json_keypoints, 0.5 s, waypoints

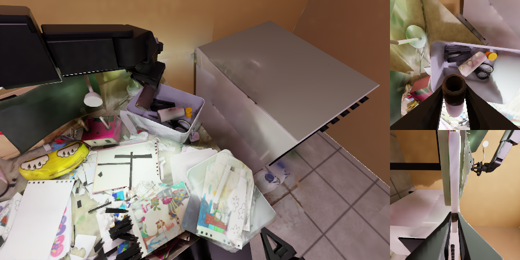R 189 -181 18, 87 49 -4, 4 2 100, 12. L 625 169 170, 11 6 -99, -32 -94 -9, 37. Base. Camera 218 24 565, 50 -1 -86, -1 -100 1
{"right": {"points": [85.2, -240.9, 23.6, 188.8, -181.9, 2.6, 189.9, -181.1, 34.2]}, "left": {"points": [612.1, 161.5, 289.1, 616.1, 142.1, 167.4, 634.4, 196.0, 172.8]}, "base": [0.0, 0.0, 0.000]}

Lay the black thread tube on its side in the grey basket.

{"right": {"points": [85.2, -241.0, 23.4, 188.9, -181.7, 8.3, 189.6, -181.2, 28.2]}, "left": {"points": [624.5, 155.2, 288.0, 627.6, 139.6, 166.4, 643.6, 187.6, 171.2]}}
